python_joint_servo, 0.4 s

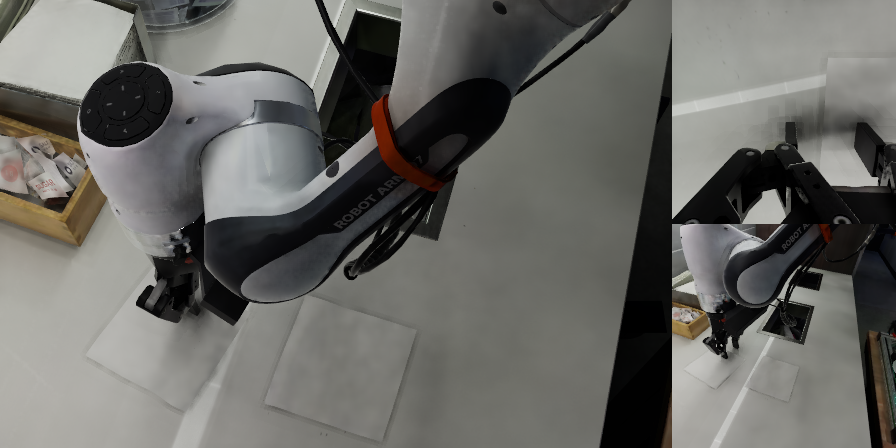R joints 2 35 19 -101 -16 133 37, 619 208 13, -3 -1 -100, 17 99 -2, 48. Camera 368 503 907, 15 -41 -90, -94 -33 0
arm.servo_j([0.030, 0.606, 0.328, -1.765, -0.271, 2.316, 0.648])
arm.gripper.move(0.048)

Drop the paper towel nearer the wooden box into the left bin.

arm.servo_j([0.032, 0.604, 0.326, -1.768, -0.271, 2.320, 0.648])
arm.gripper.move(0.005)
